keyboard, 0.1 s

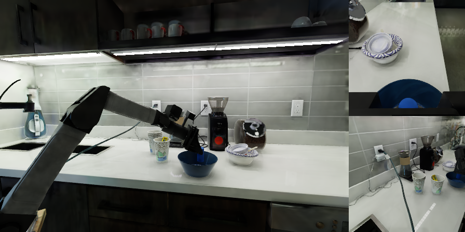R 109 223 604, 90 43 4, 2 4 -100, 27. Camera 315, 0 11 99, 100 1 0

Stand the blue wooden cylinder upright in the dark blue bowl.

> f4 x5
